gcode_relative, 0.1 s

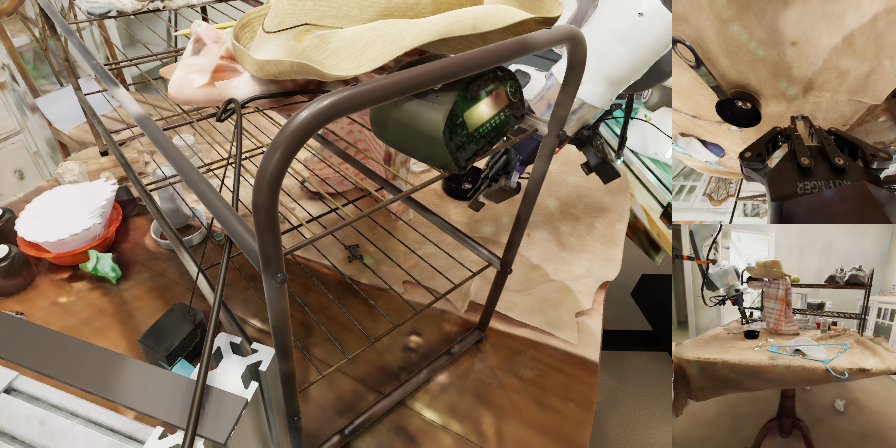R 462 314 74, 39 -9 -92, 20 98 -1, 17. Camera 661 892 496, 4 -76 -64, -100 -6 0

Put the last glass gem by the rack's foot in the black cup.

G91 G1 X1.0 Y-12.7 Z1.8 A0.0 B0.5 C-0.3 S0.0
